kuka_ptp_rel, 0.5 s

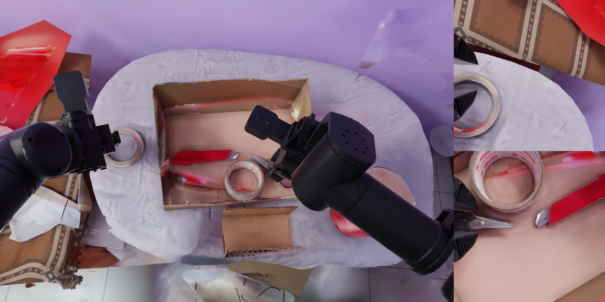R joints -29 -2 54 -80 39 77 61, 410 -6 38, 8 15 -99, 89 -45 0, 26. L joints -39 59 -63 -83 108 32 42, 461 382 49, 33 9 -94, 26 -97 0, 31. Camera 156 193 850, 34 -10 -94, -4 -99 10

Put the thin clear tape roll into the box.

R: PTP_REL {A1 -0.78, A2 -0.74, A3 1.04, A4 -0.58, A5 -2.94, A6 0.83, A7 -1.74}
R: GRIP(0.0)
L: PTP_REL {A1 -0.04, A2 -0.09, A3 0.08, A4 0.10, A5 0.00, A6 0.09, A7 0.05}
L: GRIP(30.2)
